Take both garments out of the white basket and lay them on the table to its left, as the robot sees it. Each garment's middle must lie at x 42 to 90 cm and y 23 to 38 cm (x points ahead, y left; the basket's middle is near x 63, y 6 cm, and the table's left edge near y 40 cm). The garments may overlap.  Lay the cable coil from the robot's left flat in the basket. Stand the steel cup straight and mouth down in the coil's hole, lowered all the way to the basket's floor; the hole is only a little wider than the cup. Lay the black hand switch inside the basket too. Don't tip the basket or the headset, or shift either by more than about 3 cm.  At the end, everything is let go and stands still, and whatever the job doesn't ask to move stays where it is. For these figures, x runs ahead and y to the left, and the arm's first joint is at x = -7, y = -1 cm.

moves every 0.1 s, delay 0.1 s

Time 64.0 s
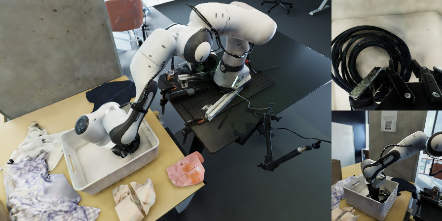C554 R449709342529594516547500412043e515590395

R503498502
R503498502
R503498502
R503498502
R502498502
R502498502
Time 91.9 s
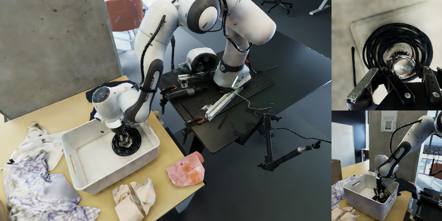C554 R443703355505600502533500406053e516563403

R500500500500499500516
R500500500500499500516
R500500500500499500516
R500500500500500500510
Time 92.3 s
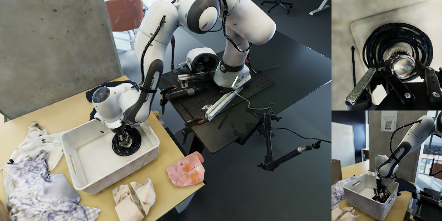C554 R442704355505600502534500406063e516563403

hold
R501497500
R501497500
R501498501
R502498501
R502498501
R502498501
R502498501
R502474501
R502450501
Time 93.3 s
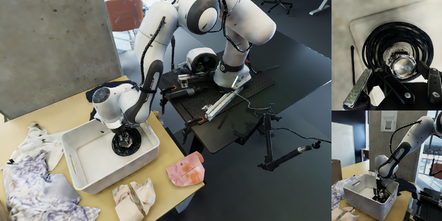C554 R442704355504600502534500406069e517562403

R506428505
R514414510
R529414519501502496500
R531439519501502496500
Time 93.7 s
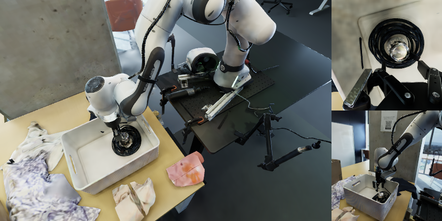C554 R439686355502600502534501406069e520553405

R540446525500502495500
R545463529500502495500
R549471533499503495500
R551475535499502495500
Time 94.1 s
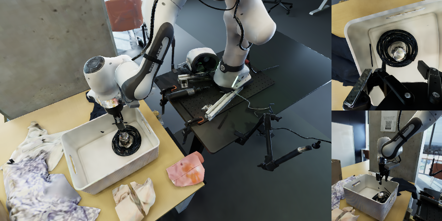C554 R446671360504600504533502406069e528539409

R542480527499502496500
R542485527498501497500
R544489527
R547493529
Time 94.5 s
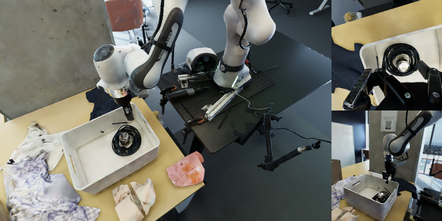C554 R457666369507600505531503405069e535531413

R539494524498501499500
R540494525
R540493526
R544494529497501500500
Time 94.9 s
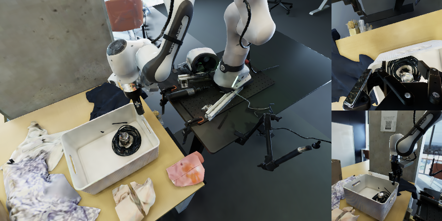C554 R467665376509599506530503405069e541525417

R537494525
R537493526497501500506
R538492527498501500505
R541493529498501500505
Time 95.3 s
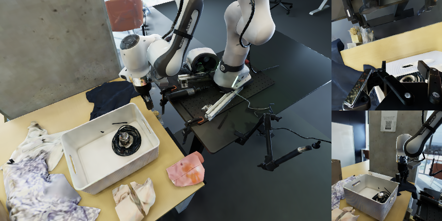C554 R477665383510599505530502404071e548520420

R535493524
R536493525
R537493527498501500500
R540493530
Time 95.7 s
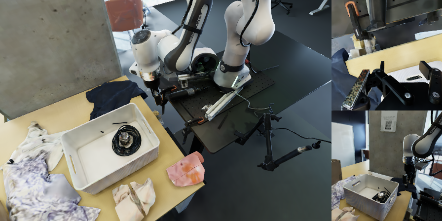C554 R487665391511599506529502404074e554516424

R532493525
R532493527
R533494528497501501500
R536495531
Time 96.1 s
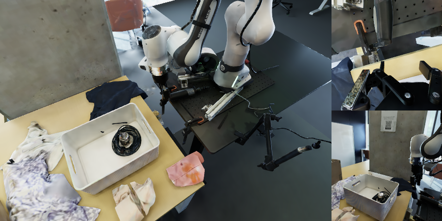C554 R496665398513599506528502404074e561513427

R531495526
R527495524
R523495521498500502500
R520495519498500502500
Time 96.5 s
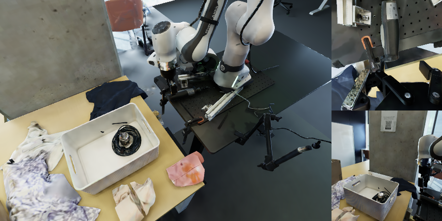C554 R505665406513599505528502404074e568511430

R516496517498500502500
R513496514498500503500
R510496512498500503500
R508496510
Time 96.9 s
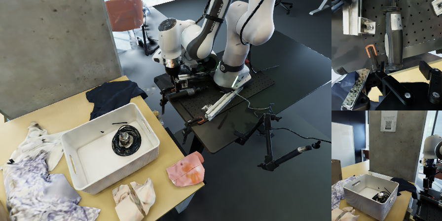C554 R510665411513599505527501404074e572510432

R507496510
R506496510
R506496510
R504496508
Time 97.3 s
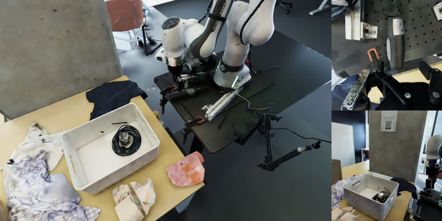C554 R513665413513599505527501404074e575510433

R502496506
R500496504
R499497504
R499497503
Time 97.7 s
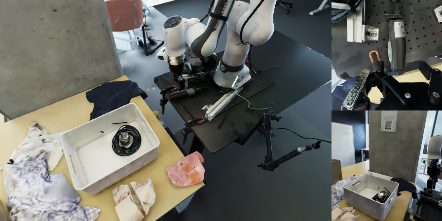C554 R514665414512599505527501404074e577510434

R499498501
hold
hold
R500500498
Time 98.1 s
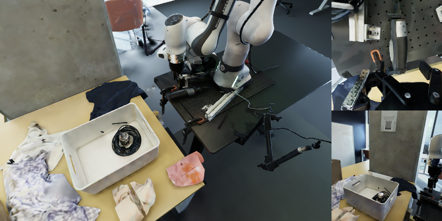C554 R514664415511599504527501404074e578509434

hold
hold
hold
hold
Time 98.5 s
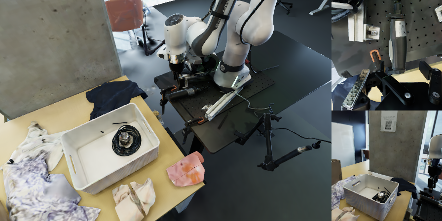C554 R514664414511599504528500404074e578510434

R504515501
R508530501500501499500
R508531501
R509537502
R506537501
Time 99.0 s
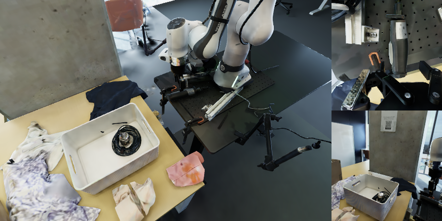C554 R516669415510599503527500404074e574510433

R504530500
R503528500
R502525500
R500523500
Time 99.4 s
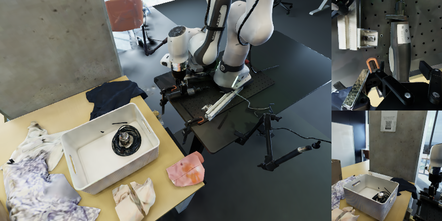C554 R518676415511599503527500404074e564512430

R499519500
R498517500
R497516500
R497515500
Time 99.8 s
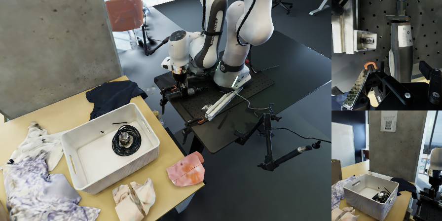C554 R519680415511599503527500404074e559514429

R497516500
R497516500
R497516500
R497513500
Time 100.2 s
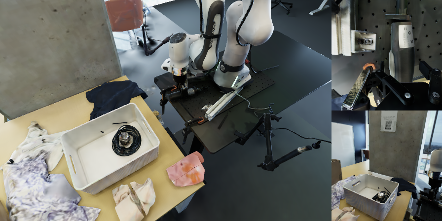C554 R519683415511599502527499404074e555516428

R497510500
R496508500
R496506500
R496505500
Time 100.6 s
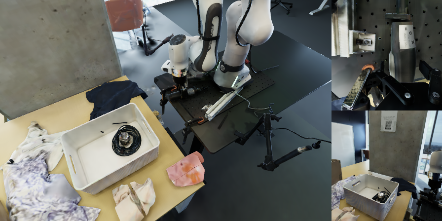C554 R519685415511599502527499404074e552517427

R496505501
R497505500
R499504500
R500503499
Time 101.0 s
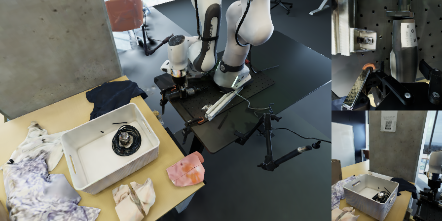C554 R518685416511599503527500404074e551517427

R500501498
hold
hold
hold
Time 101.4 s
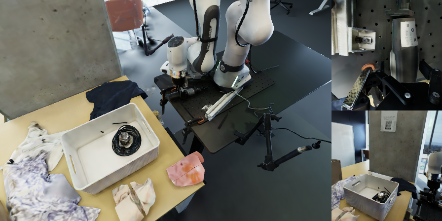C554 R518686415512599504527500404074e550518426

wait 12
R502499501
R502500501
R502500501
hold
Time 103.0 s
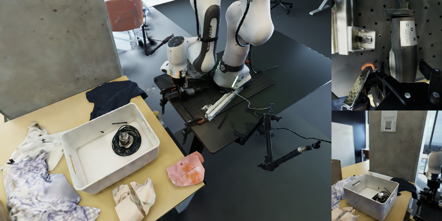C554 R518686415512599503527500404074e550518426

hold
hold
R500500500500500500460
R500500500500500500460
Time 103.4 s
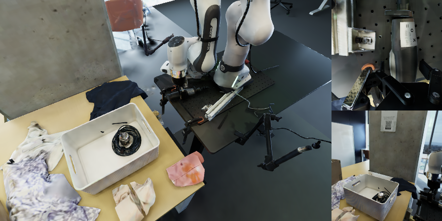C554 R518686415512599504527500404073e550518426

R500500500500500500460
R500500500500500500460
R500500500500500500460
R500500500500500500460
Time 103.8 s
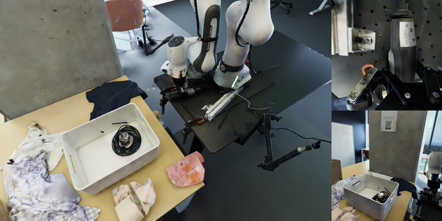C554 R518686415512599504527500404055e551517426

R500500500500500500460
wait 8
R496481498
R493461496
R482445487
R472434477
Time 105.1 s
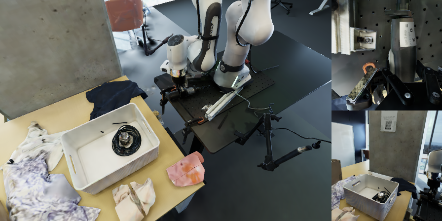C554 R517683415512599504526501404055e555516427

R460434465
R454439456
R455452455
R459465457
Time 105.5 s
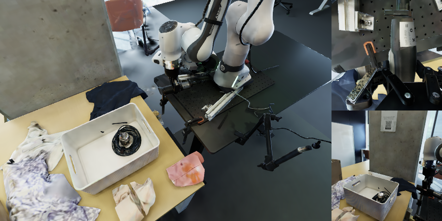C554 R507665408510599504528501404055e570511431

R462475459
R472484468500502498490
R471489467500503499490
R469491465500504500490
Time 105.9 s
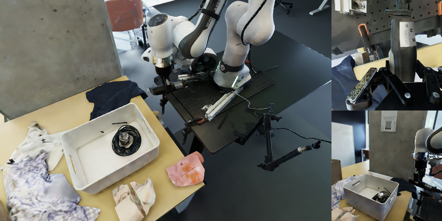C554 R497656398508600503528501404055e570511430

R464491462500504501490
R469493467500504500490
R467495466500504501490
R465497465500504501490
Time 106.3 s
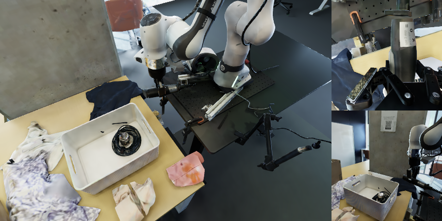C554 R489653390506600502525501403055e567512428

R461498462500504502490
R467500467501503501490
R465501466501503502490
R464502465501503502490
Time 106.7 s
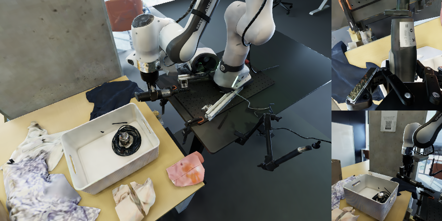C554 R480651382502600500523500403055e562513425

R460502462501503503490
R465502468501503502490
R464503466501503502490
R463503465501503503490
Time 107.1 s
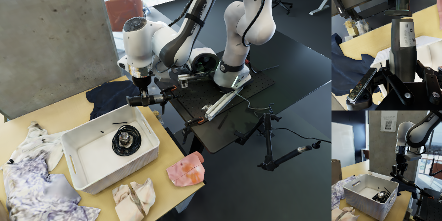C554 R472650373498600500520500402055e556516422

R459503462501504503490
R465504467501503503490
R464504467501503503490
R462505466501504503490
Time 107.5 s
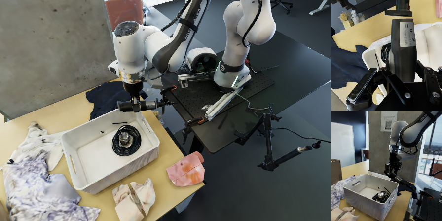C554 R463649364494600499518500402055e551519418

R458504464501504503490
R464504469501503502490
R463505469502503502490
R461505468502504503490
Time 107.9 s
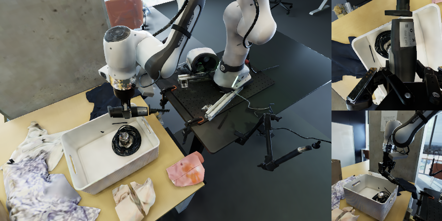C554 R455648356490599498516499401055e545523415

R458505464502504504490
R464506469502504503490
R463506468501504503490
R461507468501504503490
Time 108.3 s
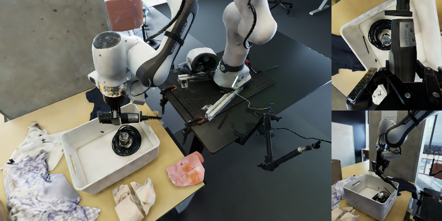C554 R446647347486599497513499401055e541528410

R457506465501504504490
R463507471502503503490
R462510469502504504490
R461514468502504504490
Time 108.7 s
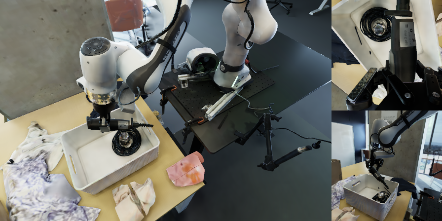C554 R437646339482598497511499401055e536534405

R457516465501505505490
R464516471501504504490
R468528475502503503490
R472540480502503502490
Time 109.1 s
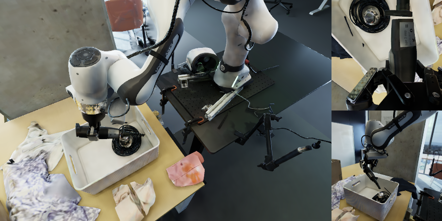C554 R429648331477597496509498400055e532541400

R472549482502503501490
R477543486502502501490
R480546489
R484548492
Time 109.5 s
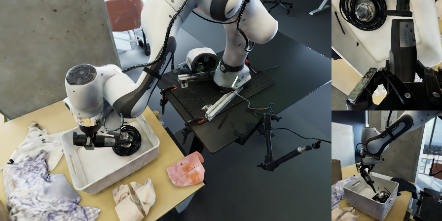C554 R424657327477597497508499400055e527550396

R486553494
R488546495
R488549495
R488551495
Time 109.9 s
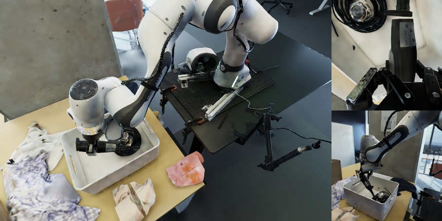C554 R423669326477597498508500400055e524558393

R488555495
R489547495
R489550496
R489552496
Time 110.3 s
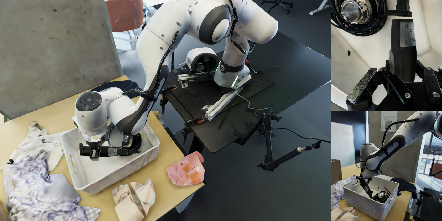C554 R422681326477597498508500400055e522566392

R489556496
R490549496
R489547496
R489543495
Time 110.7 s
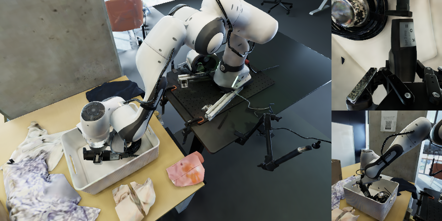C554 R421693326477597499508501400055e520575390

R490533496
R490532496
R491531496
R491531497
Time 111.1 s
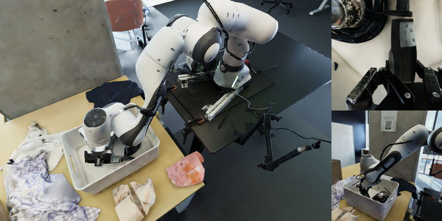C554 R420700326477597499508501400055e519583390

R493527498
R494526499
R495526500
R496526500
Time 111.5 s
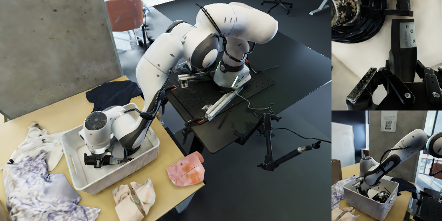C554 R418703325476597498508500400055e519588389

R497526501
R497526501
R497526502
R498524502
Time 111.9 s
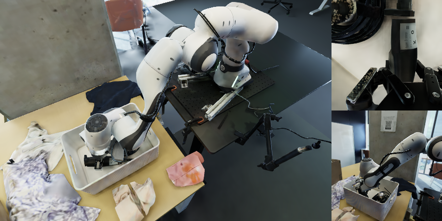C554 R417706325475597498508500400055e519591389

R499521502
R500518502
R500516503
R501515503
